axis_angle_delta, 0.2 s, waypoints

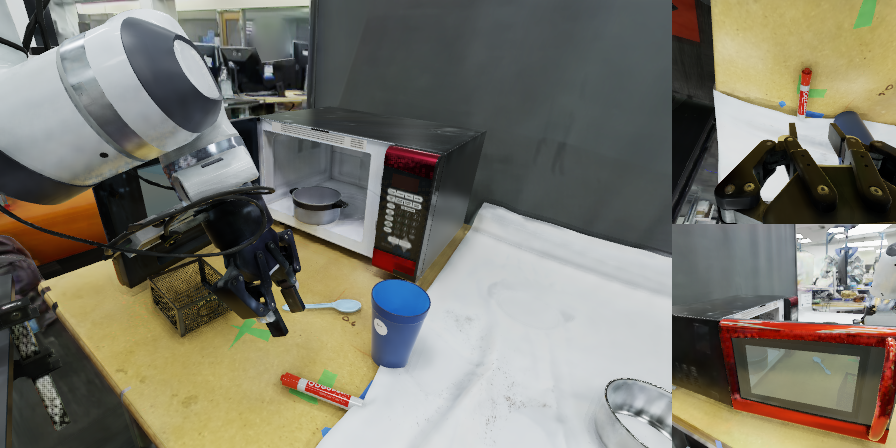R 461 -87 131, 24 -42 -88, 87 49 0, 42. Camera 283 -358 423, 61 66 -44, 76 -65 7

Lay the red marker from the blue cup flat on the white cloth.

done
